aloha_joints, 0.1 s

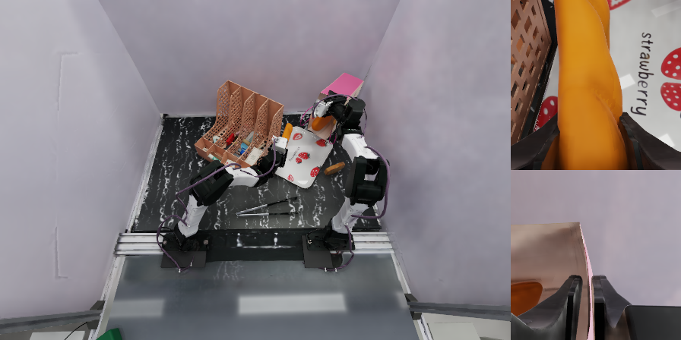R joints -7 102 76 27 -33 -76, 559 -310 324, 90 44 1, 8 -19 98, 5. L joints -52 124 74 34 -27 -8, 405 -111 103, 89 -40 -22, -41 -91 2, 30. Camera -196 10 951, 51 0 -86, 0 -100 -1
[-0.914, 2.158, 1.294, 0.601, -0.468, -0.145, 0.33, -0.126, 1.785, 1.318, 0.477, -0.583, -1.333, 0.06]

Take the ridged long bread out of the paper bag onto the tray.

[-0.917, 2.261, 1.246, 0.709, -0.462, -0.141, 0.21, -0.126, 1.785, 1.318, 0.477, -0.583, -1.333, 0.00]
